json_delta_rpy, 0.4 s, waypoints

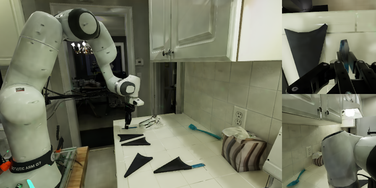R 377 343 39, -21 0 -98, 5 100 -1, 17. Camera 282 -526 462, 22 95 -23, 97 -24 -4

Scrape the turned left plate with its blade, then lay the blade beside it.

{"arm": {"position": {"x": -12.3, "y": -4.4, "z": -14.9}, "rotation": {"roll": 0.1, "pitch": -6.7, "yaw": -1.7}, "grip": 0.00}}
